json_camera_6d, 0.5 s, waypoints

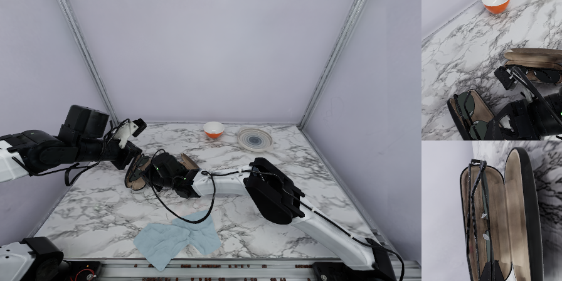R -267 131 631, -85 -2 53, 32 79 53, 3. L -242 38 538, 35 9 93, 77 54 -35, 0. Camera 571, 1 -77 -64
{"right": {"position": [-0.267, 0.131, 0.631], "rotation": [0.422, -0.618, 0.663, 0.315, 0.786, 0.532], "gripper": 0.003}, "left": {"position": [-0.242, 0.038, 0.538], "rotation": [0.530, -0.840, -0.119, 0.770, 0.535, -0.347], "gripper": 0.000}}

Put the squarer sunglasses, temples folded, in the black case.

{"right": {"position": [-0.264, 0.150, 0.645], "rotation": [0.430, -0.617, 0.659, 0.360, 0.787, 0.501], "gripper": 0.000}, "left": {"position": [-0.242, 0.038, 0.538], "rotation": [0.530, -0.840, -0.119, 0.771, 0.535, -0.347], "gripper": 0.000}}
